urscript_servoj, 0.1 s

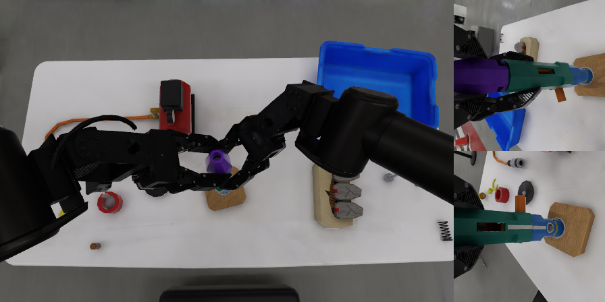R joints -91 -31 106 -80 134 0 -63, 429 20 213, -37 58 -72, -85 -53 1, 46. L joints 70 126 72 -117 -100 -30 21, 431 14 303, 13 -71 -69, 98 17 0, 44. Camera 302 -1 849, 27 1 -96, 0 -100 -1
servoj([-1.5922, -0.5493, 1.8559, -1.3977, 2.3366, 0.0012, -1.1011]) # right
rq_move(143) # right
servoj([1.2241, 2.2078, 1.2555, -2.0412, -1.7473, -0.5308, 0.3591]) # left
rq_move(148) # left

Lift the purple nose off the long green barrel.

rq_move(170) # right
servoj([1.2198, 2.1829, 1.2727, -2.1186, -1.5881, -0.5851, 0.1201]) # left
rq_move(174) # left
